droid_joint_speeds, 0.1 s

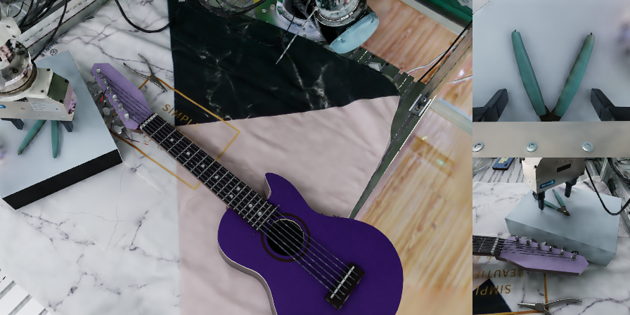R joints -24 -61 71 -101 -91 -60, 670 -181 79, -1 0 -100, 59 -81 0, 87. Camera 795 335 758, -40 -24 -88, -61 79 6

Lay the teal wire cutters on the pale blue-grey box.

[0.00, -0.05, -0.33, 0.38, 0.00, 0.00, 0.21]
